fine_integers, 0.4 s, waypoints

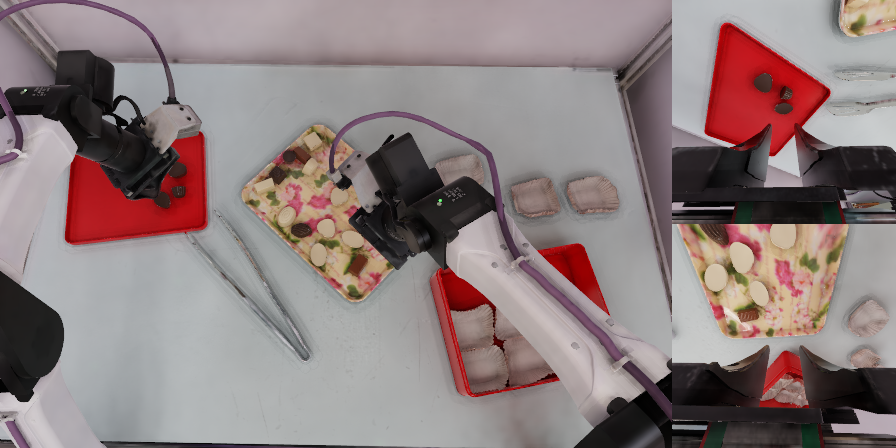R 371 -95 91, 31 16 -94, 73 -67 12, 46. L 460 319 81, 19 -21 -96, -77 -64 -1, 33. Camera 161 0 750, 33 1 -94, 2 -100 0
37056,-9493,9101,-27999,-12579,-5464,4624,46029,31941,8052,27158,-12803,3999,3314

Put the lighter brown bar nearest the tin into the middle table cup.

34484,-4251,7725,-26936,-13442,-3930,4656,46647,26828,9308,27517,-11584,4471,3234
